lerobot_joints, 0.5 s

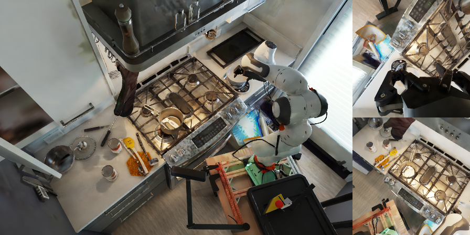R joints -10 -6 1 -130 18 129 5, 531 -28 285, 13 20 -97, 40 88 24, 88. Camera -321 627 1531, 47 -11 -88, -24 -97 0
{"j1.pos": -9.6, "j2.pos": -6.3, "j3.pos": 1.5, "j4.pos": -129.8, "j5.pos": 18.1, "j6.pos": 129.0, "j7.pos": 4.6, "grip.pos": 100}

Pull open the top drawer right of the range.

{"j1.pos": -31.1, "j2.pos": 24.7, "j3.pos": -0.9, "j4.pos": -113.0, "j5.pos": 53.7, "j6.pos": 124.2, "j7.pos": -27.5, "grip.pos": 100}
